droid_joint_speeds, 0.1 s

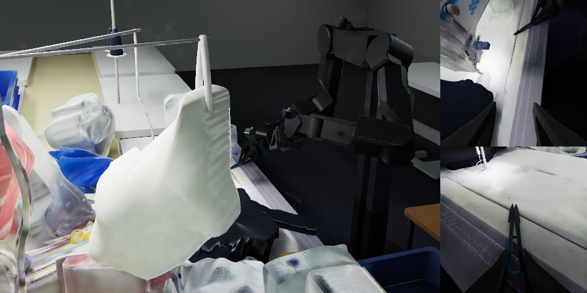R joints 5 22 4 -80 -11 34 6, 386 -213 12, 74 53 -42, 58 -81 0, 17. L joints 27 -47 -43 108 37 -38 -39, 367 123 191, 30 -67 -68, -95 -16 -26, 44. Camera 1052 1840 859, -25 -91 -34, -96 27 0

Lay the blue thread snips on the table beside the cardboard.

[0.00, 0.00, -0.01, 0.00, 0.01, -0.01, -0.01, 1.00, 0.00, 0.00, 0.00, 0.00, 0.00, 0.00, 0.00, 0.55]
